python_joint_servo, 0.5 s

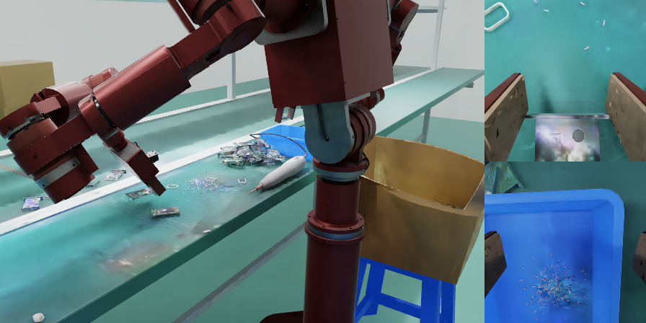R joints 129 -66 -82 -115 29 131 7, 322 -407 106, 21 2 -98, -1 -100 -3, 74. L joints 30 52 -20 -103 -83 64 56, 321 224 48, -11 -56 -82, -95 31 -8, 44. Camera -444 939 440, 55 -78 -31, -82 -58 0
right.servo_j([2.252, -1.160, -1.439, -2.012, 0.512, 2.294, 0.117])
right.gripper.move(0.074)
left.servo_j([0.528, 0.901, -0.347, -1.795, -1.442, 1.123, 0.981])
left.gripper.move(0.044)

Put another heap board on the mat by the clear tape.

left.servo_j([0.566, 0.914, -0.330, -1.745, -1.425, 1.083, 1.029])
left.gripper.move(0.059)
